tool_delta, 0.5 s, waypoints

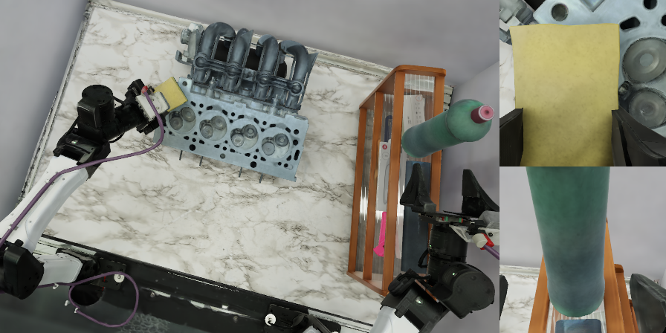R 350 660 78, 10 -14 98, 99 2 -10, 87. L -228 886 286, 65 49 58, 50 29 -81, 57. Camera 1072, 0 99 14, 100 0 0

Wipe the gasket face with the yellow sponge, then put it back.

R500500500500500500501 L573565499502501503495
